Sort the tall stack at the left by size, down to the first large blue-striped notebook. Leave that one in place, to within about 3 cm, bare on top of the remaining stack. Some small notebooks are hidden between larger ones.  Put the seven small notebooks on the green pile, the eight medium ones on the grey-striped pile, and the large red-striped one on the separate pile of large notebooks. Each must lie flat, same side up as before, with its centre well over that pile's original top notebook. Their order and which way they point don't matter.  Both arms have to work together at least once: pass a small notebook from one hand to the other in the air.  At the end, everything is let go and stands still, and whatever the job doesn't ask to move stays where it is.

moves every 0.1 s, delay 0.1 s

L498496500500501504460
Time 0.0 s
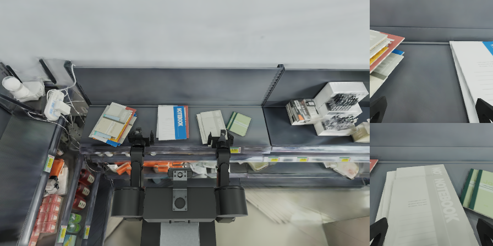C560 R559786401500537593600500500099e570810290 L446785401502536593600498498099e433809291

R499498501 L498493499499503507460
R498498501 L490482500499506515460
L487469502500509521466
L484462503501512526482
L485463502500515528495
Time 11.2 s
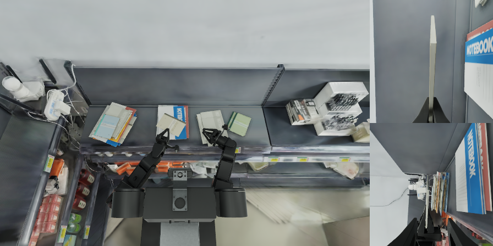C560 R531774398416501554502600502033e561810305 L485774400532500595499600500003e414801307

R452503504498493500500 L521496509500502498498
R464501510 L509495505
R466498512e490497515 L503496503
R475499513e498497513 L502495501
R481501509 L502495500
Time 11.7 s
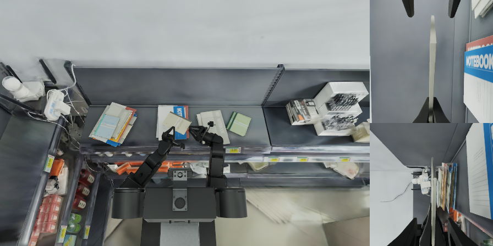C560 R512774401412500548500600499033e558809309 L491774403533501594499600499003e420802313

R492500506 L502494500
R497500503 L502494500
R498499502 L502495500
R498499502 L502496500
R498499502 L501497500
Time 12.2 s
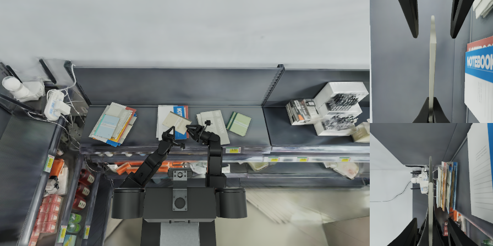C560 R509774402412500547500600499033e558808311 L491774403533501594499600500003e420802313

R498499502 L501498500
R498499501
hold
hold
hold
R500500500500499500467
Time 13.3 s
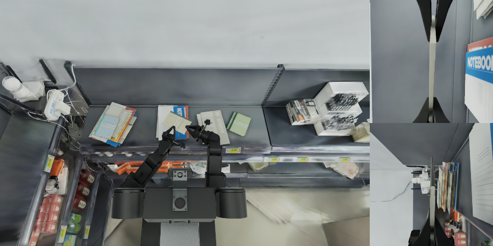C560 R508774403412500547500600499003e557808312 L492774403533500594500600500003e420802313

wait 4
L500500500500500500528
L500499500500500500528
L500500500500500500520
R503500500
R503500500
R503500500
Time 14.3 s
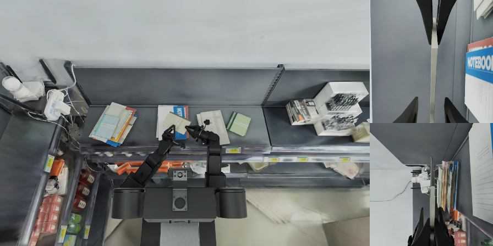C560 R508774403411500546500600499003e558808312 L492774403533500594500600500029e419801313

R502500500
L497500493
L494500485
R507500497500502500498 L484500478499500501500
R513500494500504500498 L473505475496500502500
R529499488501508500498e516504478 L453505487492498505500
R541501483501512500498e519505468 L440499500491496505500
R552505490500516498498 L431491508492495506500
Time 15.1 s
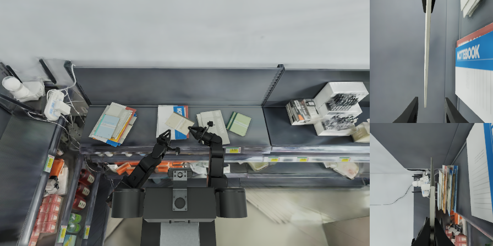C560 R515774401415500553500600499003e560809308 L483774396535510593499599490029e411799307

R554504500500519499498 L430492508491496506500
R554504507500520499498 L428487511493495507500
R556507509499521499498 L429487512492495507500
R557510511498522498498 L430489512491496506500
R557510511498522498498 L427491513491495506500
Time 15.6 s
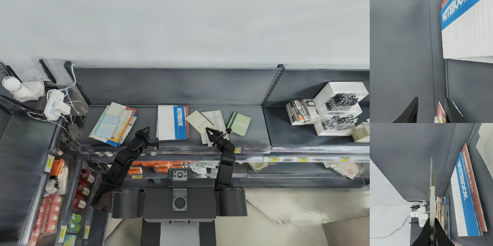C560 R541777404438503578501600497003e564810299 L453773398532531589492595470029e392787304

R556511511498521499498 L423496515490493507500
R556513512497521499498 L425497515489493506500
R556515513496521500498 L427498515490493505500
R555513513497520500498 L426500516492492505500
R555510514497517500498 L429505516493491504500
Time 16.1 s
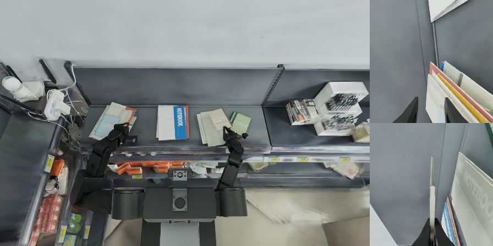C560 R569783410471508595502600492003e564810298 L423772403525549583487587453029e377771302

R554511513497515500498 L430508517494490503500
R556512512496513500498 L439510515495491503500
R554514510495511500498 L446512512495492503500
R545518509494508500498 L465514507497495502500
R535521506494506500498 L475515505498496503500
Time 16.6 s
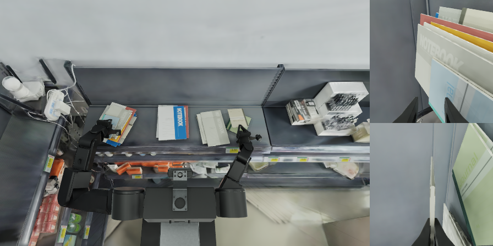C560 R595788416493514599501599486003e568809303 L398775410516555582491583445029e371760300

R518522504495504501498 L486511500498498502500
R507520502496502501498 L490507498498498502500
R502511501 L491503498
R501505501 L492502498
R501503500 L492503497
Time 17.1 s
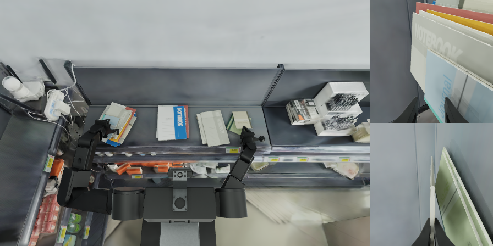C560 R601795417497520598500598480003e571808304 L396778411515556581492583445029e370760300

R501502500 L492503497
R501502500 L492502498
R501503500 L494503498
R500502500 L497503498
L499502499
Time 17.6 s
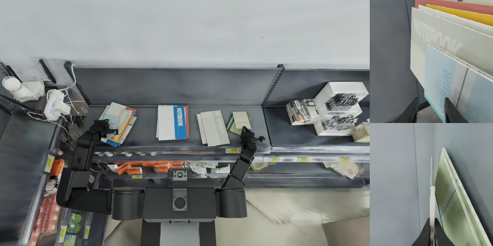C560 R601796417497520598500598480003e571808304 L394778410513557581491582444029e370759300

hold
hold
R500500500501500500524 L500508500
R500500500501500500524 L500515499
R500502500500500501517 L502515498
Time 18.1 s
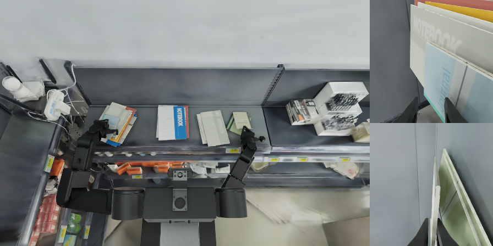C560 R602795417498520598501598480016e571808304 L393778411512556582491583445029e370759299

L504510499
L502507495
L501506490
L498507481
L497507475
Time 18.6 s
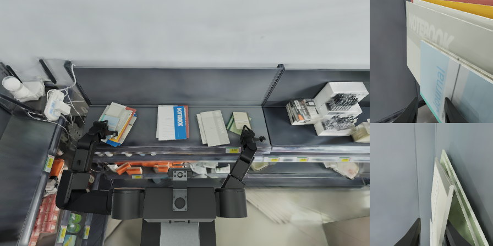C560 R602796417498520598500598480025e571808304 L392780409512555583491584446029e370759297

L498506479
L501506484
L505506491498502499500
L505507494
L506500496
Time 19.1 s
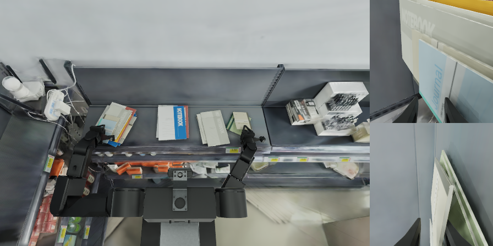C560 R602796417498520598500598480025e571808304 L389780403511555583490583446029e368756289

L506494496
R499498501495500500500 L504487494500501499500
R499496501491500500500 L503481493504501498500
R501483503486499497500 L496484481512501497500
R500479503480498496500 L491492468517502497500
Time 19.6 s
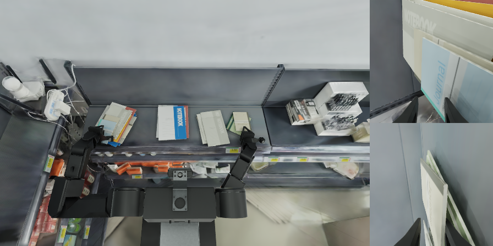C560 R602799416498532595496594468025e573807306 L388776400513552584492585448029e368755285

R503477498484498495500 L489506458517501498500
R502478492489498495500 L492503461522500494500
R502484480493499496500 L495504463523499492500
R502483473498499496500 L493507466521499493500
R503484474500499496500 L494517478516499494500
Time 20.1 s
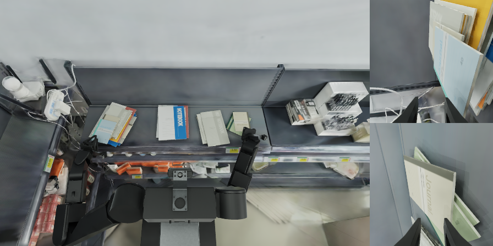C560 R601795411496556583497583444025e585802312 L384774383518516597495599484029e377765260

R505488478500500496500 L491531487510497495500
R505488490501500496500 L495534496505497496500
R504490496501500496500 L500530504503498496500
R505495497500500497500 L506510516503499497500
R505495497 L507500523502499498500
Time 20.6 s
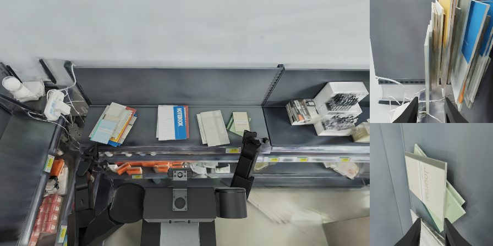C560 R601793405497556583498583444025e588802308 L381785378516502599498600499029e387776255

R505494498e501500500 L511494522
R504495498e500500500 L508495520
R500495500 L506496512
R499496500 L503496507
R501497500 L502497504
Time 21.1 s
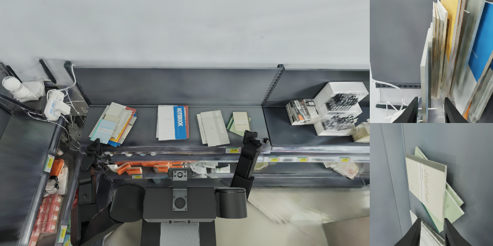C560 R602792405498557582500582443025e588802308 L384785385516500599499600500029e387779261

R502499500 L502496504
L502496504
L502496504
L502497504
L502499502
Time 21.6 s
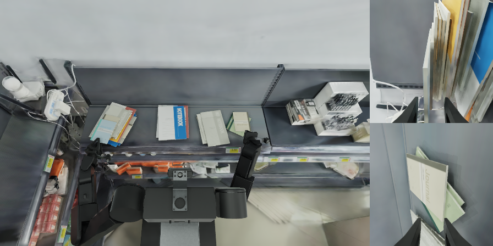C560 R602791405498556583500583444025e588802308 L384784386516500599499600501029e387779261

hold
hold
hold
L500500500500500499472
L500500500500500500471
L500499500500500500485
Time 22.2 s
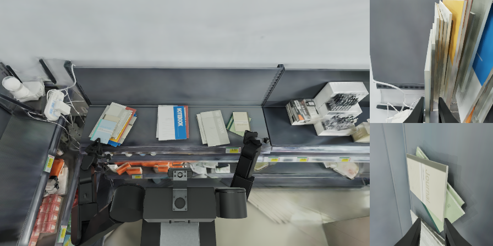C560 R602791405498556583501583444025e588802308 L384784386516499599499600501010e387780262

hold
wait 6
R494496499502499500509 L500493498501500499498
R487493499504497500509 L500485496503500499498
R472484499509493501505 L511480492503501500498
R457481497511490502500 L522476487504502500498
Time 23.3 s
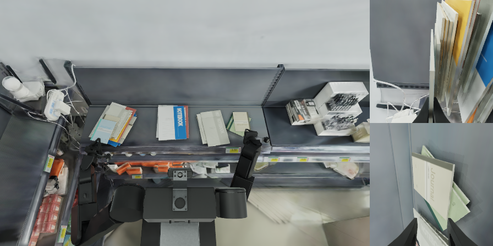C560 R601788405497553585504585447033e587802308 L385783386516499599501600501003e387779261

R444479495513488504500 L545479481503506500498
R440476495515486504500 L559484477501507500498
R437479494514484505500 L572488477500508500498
R436484494512483505500 L578490480501509500498
R434491495510482505500 L579489491502510499498
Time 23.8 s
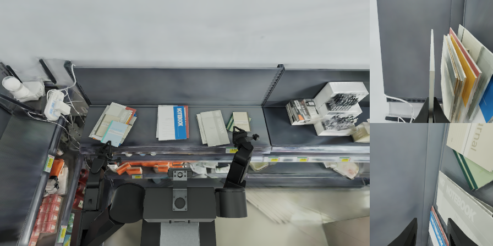C560 R577777403476531592509595470033e576807304 L406776379522499598499600501003e389779256

R432496495509481505500e465509492 L578491499501510499498
R431501494508480506500e467508491 L576490512502511499498
R432503495507480507500 L573484522504511498498
R433505495505479507500 L570486526504510498498
R434508497504480508500 L570488526503510498498
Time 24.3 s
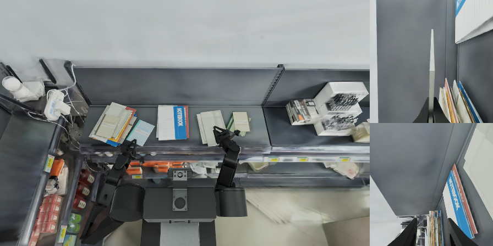C560 R547773401445512583510599491033e564810301 L441777384536502593498600498003e393787269

R433507497503480508500 L569490525502510498498
R434508497502481508500 L566491526503509498498
R437505498501485506500 L556495524502507498498
R439506500499488505500e488499508 L547499521500506499498
R442501502499490504500e492498512 L531499515500504500498
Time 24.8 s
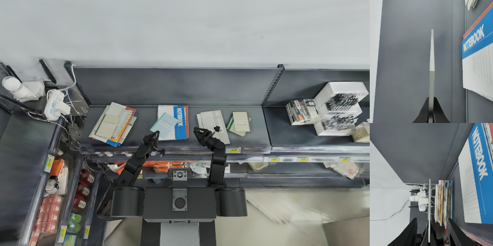C560 R518774399424501564502600501033e556810302 L472774395549500587499600500003e403797295

R446503502498492501500 L521497511
R458499509500495501500 L510498506
R462496513500496503500 L506497503
R472499514e500496519 L502497502
R476499511e507496518 L502497502
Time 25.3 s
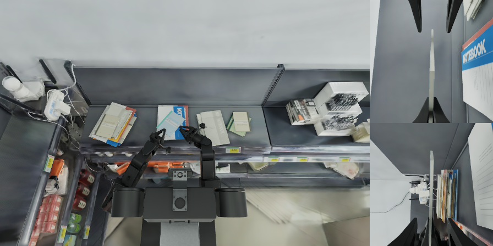C560 R499774403419500559500600500033e551810307 L479774399551501586499600499003e408799302

R485501503 L502497502
R495502502 L501497501
R497501501
R497501500
R497500500
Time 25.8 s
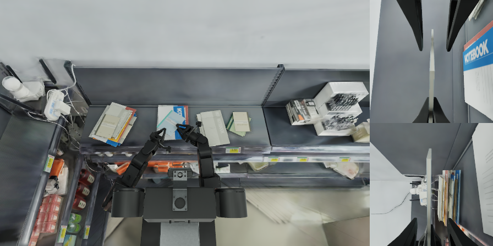C560 R495774404418500558500600500033e553809311 L479774399551500586499600500003e408799302

R497500500
R498500501
hold
hold
hold
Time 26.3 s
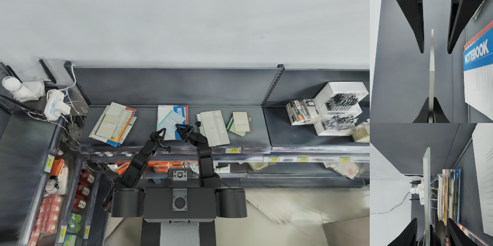C560 R494775404418500557499600499033e553809311 L479774399551500586499600500003e408799302

hold
R500499500500500500467
R500500500500500500467
R500499500500500500482
hold
hold
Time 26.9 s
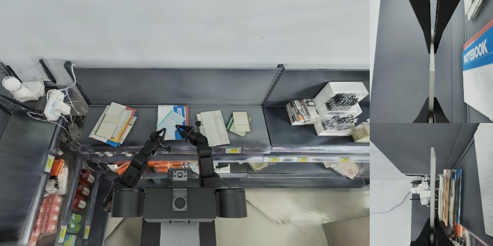C560 R494774405418499557499600500003e553808312 L479774399551501586499600500003e408799302

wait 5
L500500500500501500528
L500500500500501500528
L499501501500500500520
hold
hold
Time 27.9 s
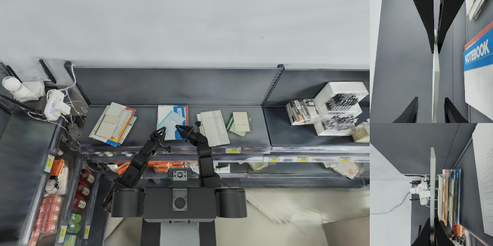C560 R494774405418500557499600499003e553808312 L479774399551500586500600500029e408799302

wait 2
L496501493
L491501487
R507500496500502500498 L480502482497499502500
R514500493500504500498e517502490 L469504478495497503500
R533500487500509500498e524504478 L455499491493495505500
R546502482501512498498 L448498502489494507500
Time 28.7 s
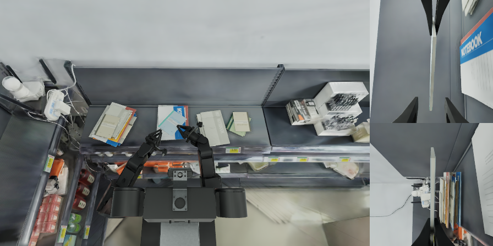C560 R498774404421500561499600499003e555809310 L472774394550505586498600495029e402796297

R556501491500515499498 L439492512490491509500
R564501504500517499498 L439486514491491508500
R570502514500518499498 L440485515491491508500
R569503515499518499498 L439489515489491508500
R568507515498518499498 L437491517489491506500
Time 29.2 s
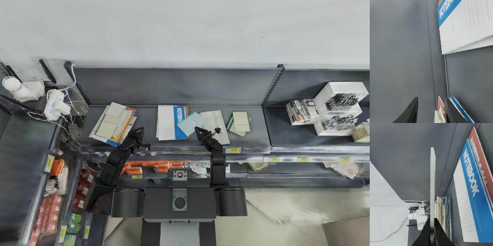C560 R526777405439503579502600498003e564810300 L445774398538532587488595470029e388785298

R568509515498518499498 L433494519488490506500
R569511516497518500498 L433500518488490505500
R568512517497518500498 L434499519491490504500
R568510518497518500498 L436506517491490503500
R568507518498517500498 L437509517493490502500
